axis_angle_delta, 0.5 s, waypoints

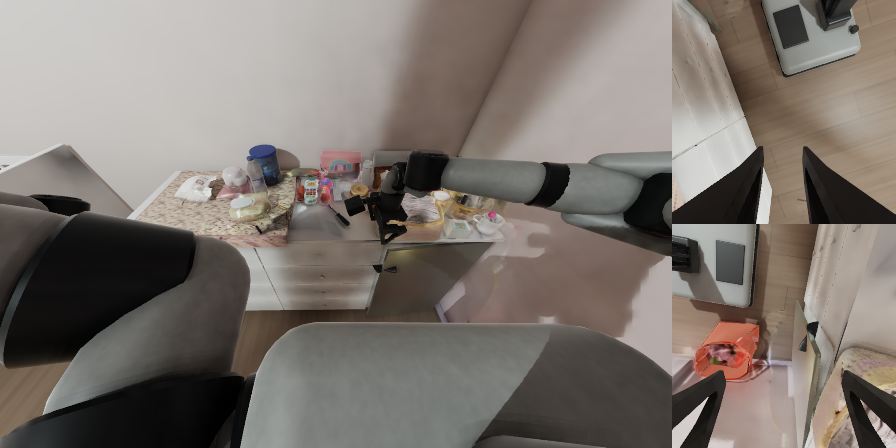R 441 -63 197, -2 9 -100, 98 18 0, 89. L 295 384 166, -11 -33 -94, -95 31 0, 29. Base. Camera 65 60 604, 70 0 -72, 0 -100 1

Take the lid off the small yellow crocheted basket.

right rotation: 0.76 -0.64 0.11 0.1
left gripper: 3.0
base: 2.4 0.3 -0.1
